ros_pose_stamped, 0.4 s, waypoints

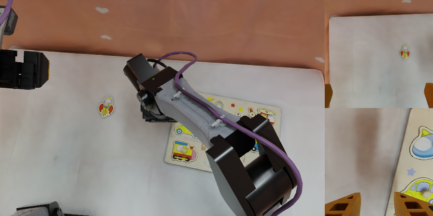R 307 -6 55, 18 -4 -98, 6 -100 5, 31. L 280 274 319, 48 0 -88, -2 -100 -1, 93. Camera 24 -26 813, 37 3 -93, 8 -100 0
right_pose: {position: {x: 0.3072, y: -0.0059, z: 0.0549}, orientation: {x: 0.995, y: 0.032, z: 0.091, w: 0.024}}
right_gripper: {position: 0.0307}
left_pose: {position: {x: 0.2796, y: 0.2738, z: 0.3192}, orientation: {x: -0.969, y: 0.009, z: -0.245, w: 0.003}}
left_gripper: {position: 0.0930}

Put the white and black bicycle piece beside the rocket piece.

right_pose: {position: {x: 0.2842, y: -0.1503, z: 0.0590}, orientation: {x: 0.999, y: 0.005, z: 0.035, w: 0.002}}
right_gripper: {position: 0.0312}
